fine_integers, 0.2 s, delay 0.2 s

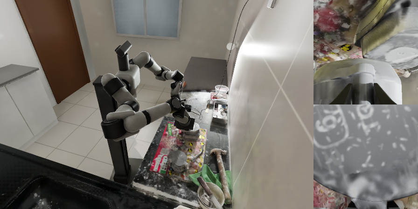R 397 -165 147, 8 42 -91, 98 -21 -1, 16. L 378 -40 152, 32 -44 -84, 81 59 0, 16. Base. Camera 311 -889 803, -8 82 -56, 99 10 0
39733,-16465,14725,-21920,-17695,-4753,1610,37797,-4014,15159,11761,23219,-3537,1626,0,0,0

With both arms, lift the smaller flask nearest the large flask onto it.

44003,-12644,14219,-21925,-17716,-4519,0,42076,-187,14566,11722,23301,-3670,0,0,0,11
